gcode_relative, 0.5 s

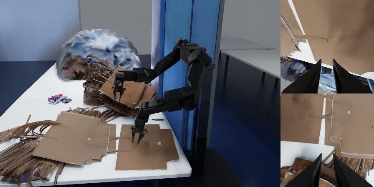R 552 44 200, 15 42 -89, 98 2 18, 29. L 448 446 79, 29 26 -92, -96 8 -28, 30. Camera 540 1791 884, -9 -94 -34, -100 9 0

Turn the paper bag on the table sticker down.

T1 G91 G1 X-14.5 Y23.0 Z-95.7 A10.0 B-5.9 C-2.9 S30.3
T2 G91 G1 X73.3 Y18.5 Z-13.2 A1.7 B-1.2 C0.5 S30.4
